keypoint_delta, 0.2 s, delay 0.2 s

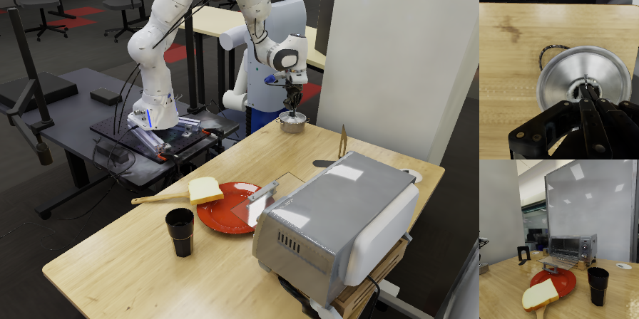R 230 733 1492, 1 100 0, 62 0 78, 3. Camera 808, 0 55 84, 100 1 0

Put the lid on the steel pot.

R499501499484500481516500520
